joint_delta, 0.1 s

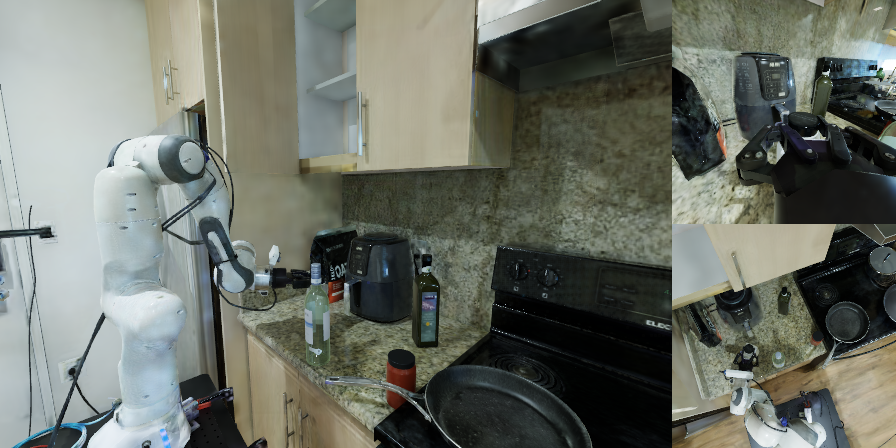R joints 15 -1 18 -151 -114 112 -28, 535 109 203, 90 -43 -9, -43 -90 -1, 54. Camera -39 -740 550, 61 78 -14, 79 -62 -2

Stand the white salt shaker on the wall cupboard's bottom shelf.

R498371483495541589393459
